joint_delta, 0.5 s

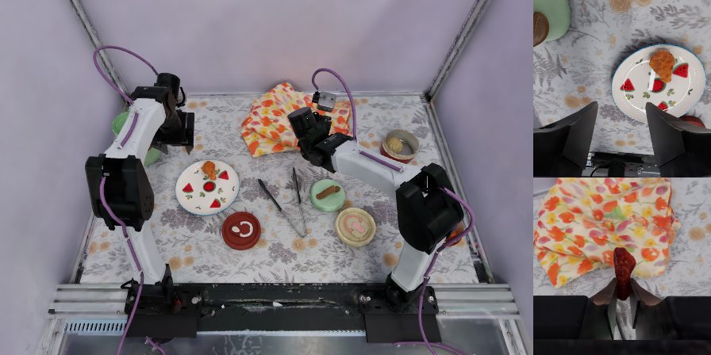R joints 36 103 76 -14 39 33, 430 -100 168, 85 -15 -51, -22 -97 -7, 16. L joints -3 110 99 -62 -4 -4, 400 296 151, 31 7 -95, 4 -100 -7, 61. Camera -176 19 937, 52 2 -86, 0 -100 -2

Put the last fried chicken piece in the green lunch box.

R424475488468475451484 L458479412587469338501
